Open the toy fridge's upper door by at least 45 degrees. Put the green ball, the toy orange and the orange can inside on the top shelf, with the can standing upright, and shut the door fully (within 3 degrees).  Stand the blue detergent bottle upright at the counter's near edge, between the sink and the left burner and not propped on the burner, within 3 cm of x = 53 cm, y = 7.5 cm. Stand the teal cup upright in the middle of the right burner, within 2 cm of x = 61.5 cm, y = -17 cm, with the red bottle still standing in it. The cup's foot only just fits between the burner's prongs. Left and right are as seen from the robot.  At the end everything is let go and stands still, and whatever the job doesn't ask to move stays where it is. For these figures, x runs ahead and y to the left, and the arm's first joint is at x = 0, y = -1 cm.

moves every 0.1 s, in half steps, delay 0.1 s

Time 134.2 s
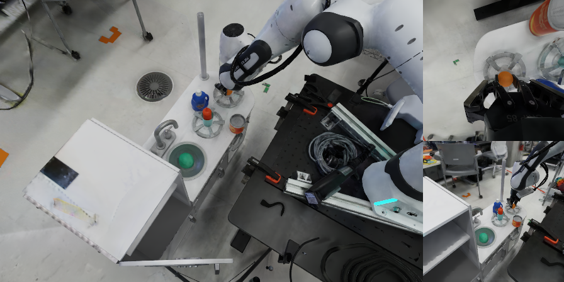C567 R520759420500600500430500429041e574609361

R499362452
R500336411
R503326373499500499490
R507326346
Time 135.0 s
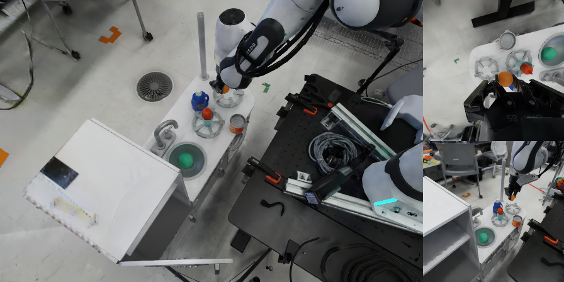C567 R514725399498600502431500427041e573572350

R530332345
R528334347503500497490
R526336347
R527340343503498497490
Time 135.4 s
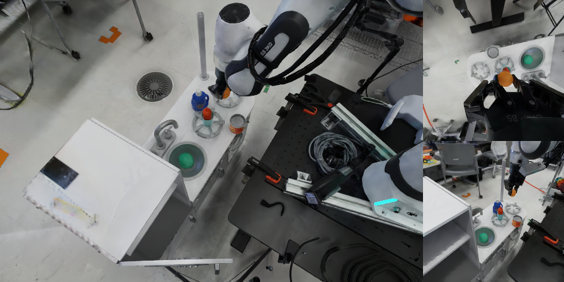C567 R513704380497600503432500426041e578552336

R530344340503496497490
R532360331507490496490
R535376323511486497490
R536410313517476497490
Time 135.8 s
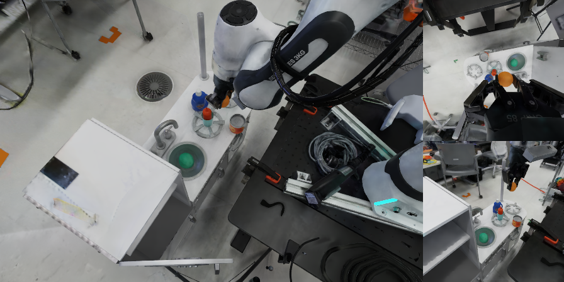C567 R511684359495600505435501424041e587537321

R538436308523470500490
R539466310527462501490
R533488313531458505490
R526502317533456509490
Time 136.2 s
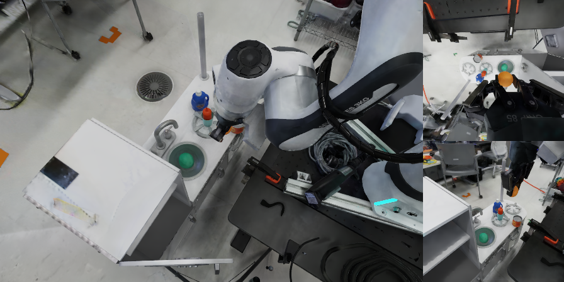C567 R512676331493599515449510414041e596530308

R519510319531454511490
R497516330527456518490
R473520341523458522490
R441530365516464529490
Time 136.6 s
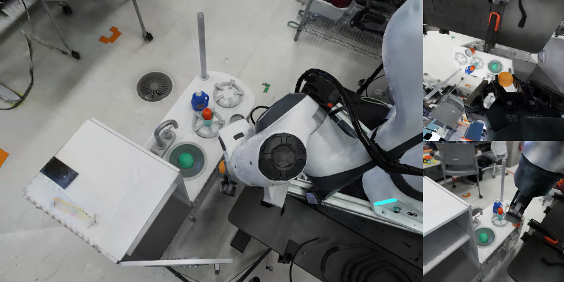C567 R512678303481594527471520407041e596530301

R409542384509470534490
R378550413499476538490
R360558432491480541490
R351562445485484541490
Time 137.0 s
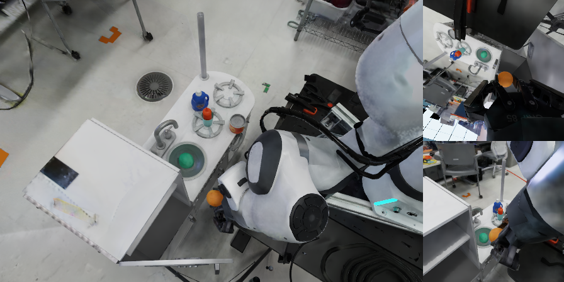C567 R502682286460588526483520404041e587534298

R346564449481486543490
R345564448478486543490
R342560445477486544490
R342556456484490548490
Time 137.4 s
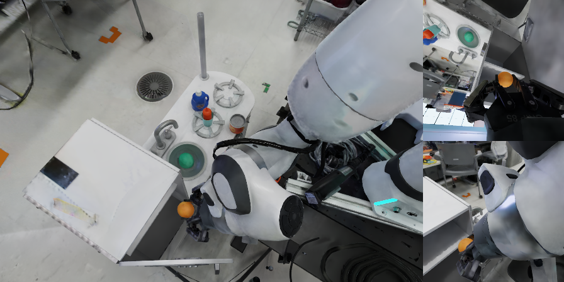C567 R482690280440579515489510401041e571545300

R344552469490494551490
R364542502504506554490
R383532529515514556490
R409520548525520555490e445586502
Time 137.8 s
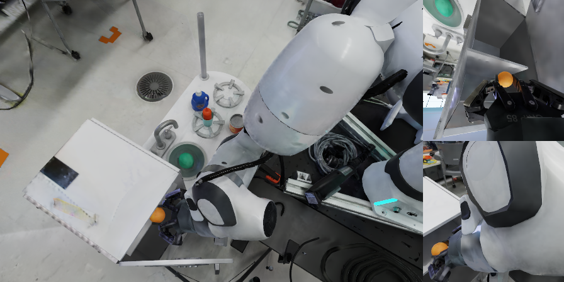C567 R462697280423562514488507401041e559558303

R425510555531522552490e450584491
R432510548528520543490
R431514542523516536490
R430522532516508524490
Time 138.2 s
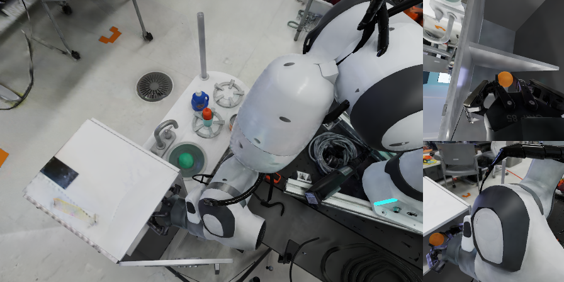C567 R452701289413539531474516405041e552570302

R427528527510504515490
R434526517507500510490
R439520508506498508490
R456510499506496506490
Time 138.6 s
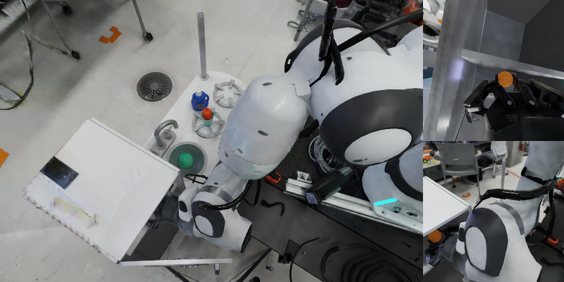C567 R445706295412532536468518407041e548579302

R469502492504496504490
R479496488504496501490
R486496486504496501490
R487496487504496501490
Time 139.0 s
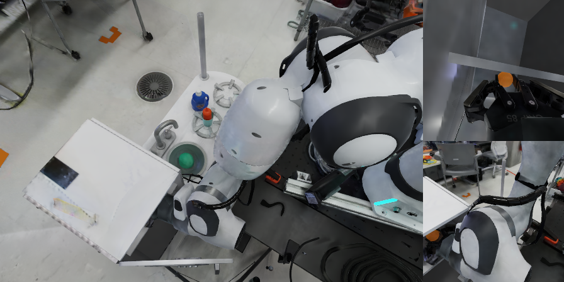C567 R442707296412530537468518407041e546582302

R488496486
R488496489
R493496493
R494498497
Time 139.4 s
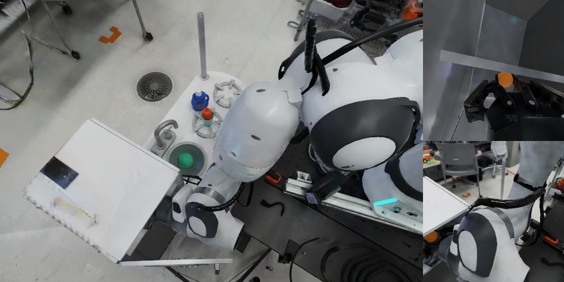C567 R441707295412530536469519407041e546583302

hold
hold
hold
hold
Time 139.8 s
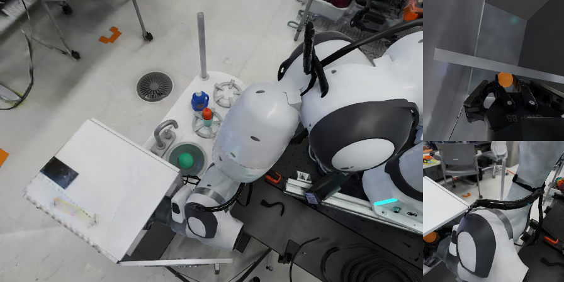C567 R440707294411529536469520407041e546583301

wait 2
R503498500499500499514
R503498500499500499511
R503498500499500499511
R503498500499500499506
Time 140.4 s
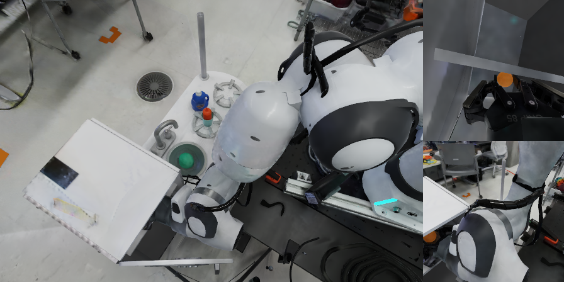C567 R440707294411529536469520407050e546583301

hold
hold
hold
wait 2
R501496501
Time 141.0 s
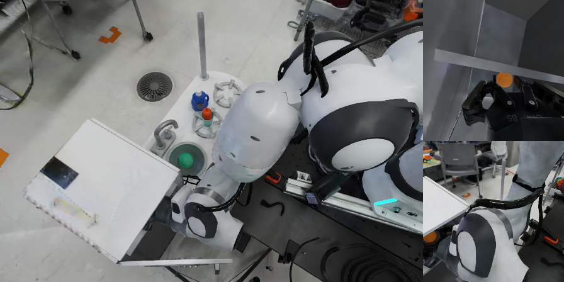C567 R440707294411530535469520407053e546583301

R501496501
hold
hold
R525496494
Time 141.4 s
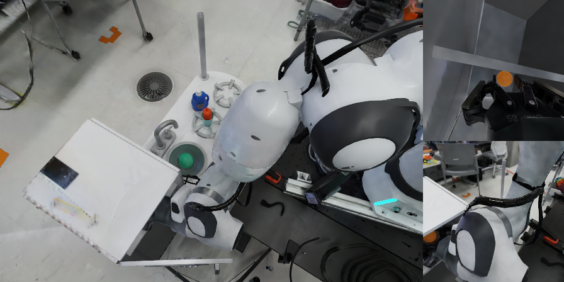C567 R440707294411530535470519407053e546583301

R546494484
R576486465497494492500
R595476453494490483500
R602466443485482463500
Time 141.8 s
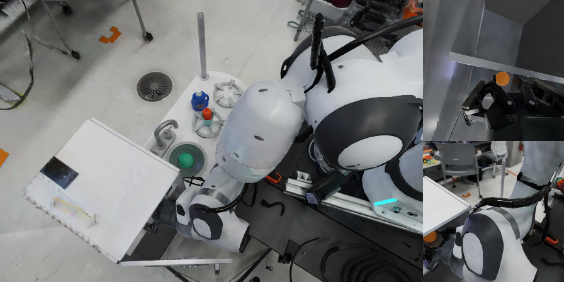C567 R445708291412533533473520406053e548579302

R601460439478474445500
R615454453475482437500
R634452468478490434500
R662466482482508441500
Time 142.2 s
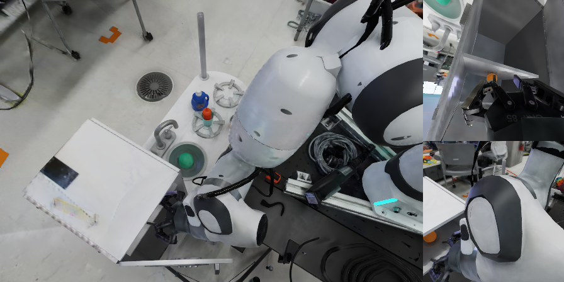C567 R460705281422559518488513402053e554566304

R679480487486522448500
R690490502488534449500
R691494518488540449500
R658490569484548451500
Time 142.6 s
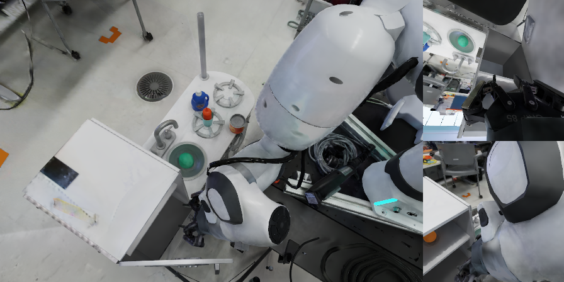C567 R485703279445582517481507402053e563553305

R628486618479556452500
R571482663475556462500
R527484685475556471500e543482588
R495490690476552476500
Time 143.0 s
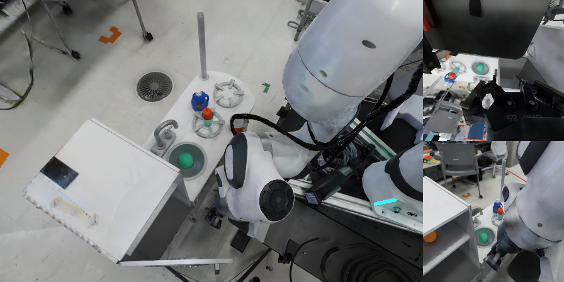C567 R503702293471594518456504410053e571546310

R482500683477550478500
R470528666478544479500
R456552649480538481500
R441600618484526482510
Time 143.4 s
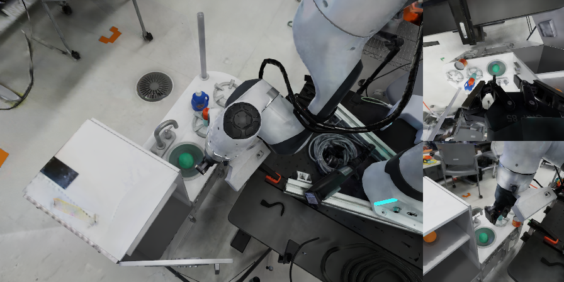C567 R501699323484598513434499425053e575547324

R432642596488518480510
R425678561493508482514
R421700538495502485506
R424702527500498486511
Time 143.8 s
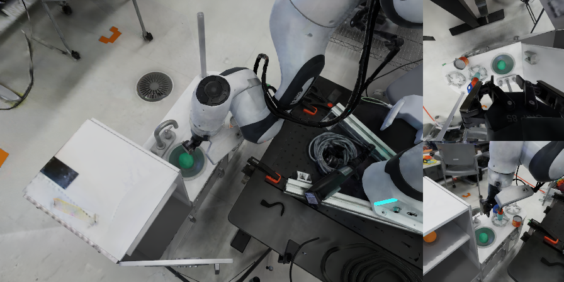C567 R492712338489599508427498431067e570560336

R428698525503496486506e407692507
R437674525505496486508
R444652524507496487500
R458620521508498489500
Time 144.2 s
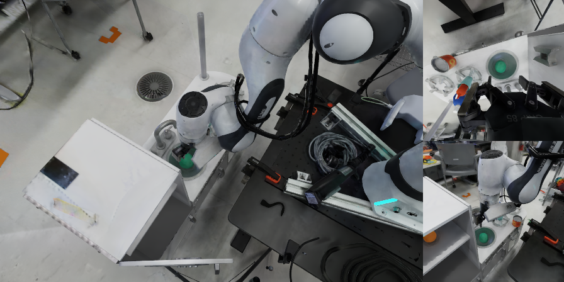C567 R483735341492599506428498430077e560582340

R469598518507498490500
R486570514507498490500
R496552510505500489500
R504538507505500489500
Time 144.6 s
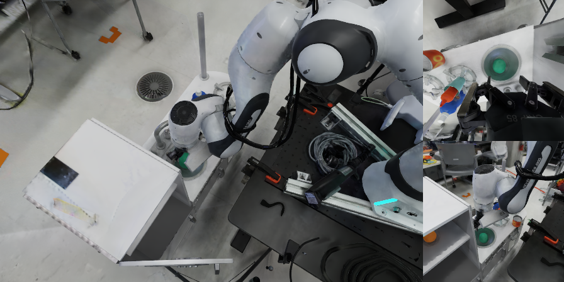C567 R477745342492599507429499429079e556593339

R509530506505500489500
R511528503505500489500
R513530501504500487500
R511526500504500490500
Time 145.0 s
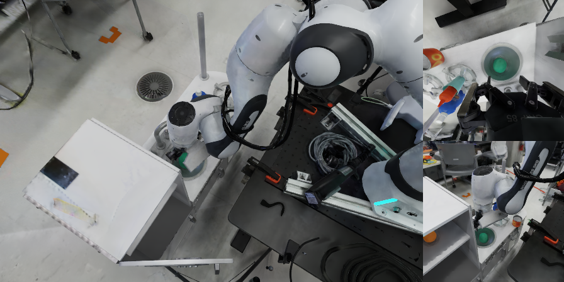C567 R477746343493599508429501429079e555595339

R507520501503500494500
R503512503
R501504504
R501498504
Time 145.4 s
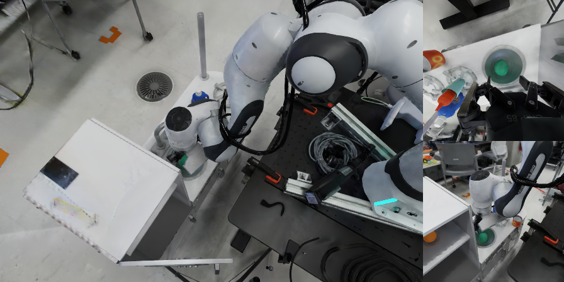C567 R478750343497599510430504429079e554598338

R500496503
R501496501
R501496499
R503496497
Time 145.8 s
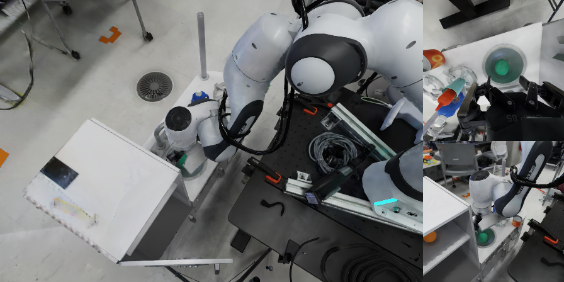C567 R478750344497599510429505429079e554598338

R503496497
R503496497
R503496497
R503496497
R503496497
R503496497
R503496497
R504496499
R504496499
R501496499
R501496499
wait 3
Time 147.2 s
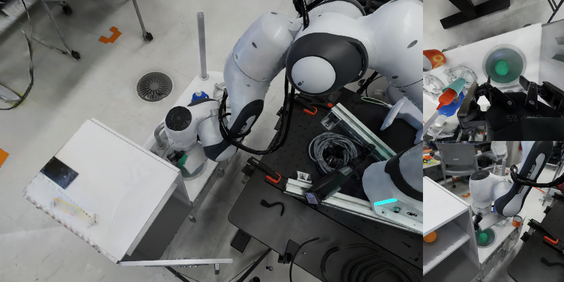C567 R478749343497599510430505429079e554597338

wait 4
R499522499
R499544499
R497574500
R493600504
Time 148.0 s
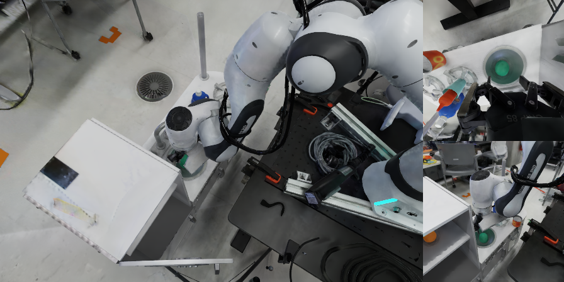C567 R479750343497600509429505429079e554599338

R485612510
R479616516
R475610517
R472604517503496506500
